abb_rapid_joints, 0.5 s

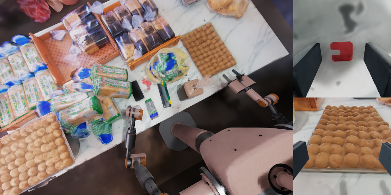R joints 60 -73 -80 -121 19 24 1, 362 -410 131, 92 1 -39, 1 -100 0, 78. L joints -105 -73 122 -104 -24 106 -40, 438 369 14, 0 -2 -100, 7 -100 2, 46. Camera 372 288 1048, 12 -7 -99, -46 -89 0
T_ROB_R: MoveAbsJ [59.6,-73.4,-80.5,-120.6,18.8,24.2,0.6], vmax, fine, tool0;
T_ROB_R: g_MoveTo 78.0;
T_ROB_L: MoveAbsJ [-104.5,-72.9,121.6,-104.0,-23.5,106.0,-39.9], vmax, fine, tool0;
T_ROB_L: g_MoveTo 46.0;

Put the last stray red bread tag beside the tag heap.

T_ROB_R: MoveAbsJ [59.5,-73.5,-80.6,-120.4,18.8,23.9,0.6], vmax, fine, tool0;
T_ROB_R: g_MoveTo 77.3;
T_ROB_L: MoveAbsJ [-104.4,-72.9,121.6,-103.9,-23.4,105.7,-39.8], vmax, fine, tool0;
T_ROB_L: g_MoveTo 40.1;
